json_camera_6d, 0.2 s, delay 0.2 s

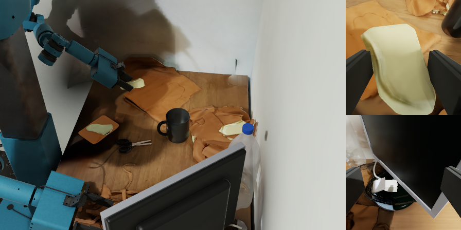R -165 246 998, 93 33 17, -11 69 -71, 72. L -165 -119 1554, 72 45 52, 11 67 -73, 49. Camera 1105, 0 -73 -68
{"right": {"position": [-0.165, 0.246, 0.998], "rotation": [0.356, -0.643, -0.678, -0.111, 0.691, -0.714], "gripper": 0.072}, "left": {"position": [-0.165, -0.119, 1.554], "rotation": [0.681, -0.585, -0.441, 0.106, 0.675, -0.731], "gripper": 0.049}}

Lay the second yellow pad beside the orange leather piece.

{"right": {"position": [-0.165, 0.246, 0.998], "rotation": [0.356, -0.644, -0.678, -0.111, 0.691, -0.714], "gripper": 0.072}, "left": {"position": [-0.264, -0.093, 1.612], "rotation": [0.672, -0.632, -0.386, 0.211, 0.663, -0.718], "gripper": 0.046}}
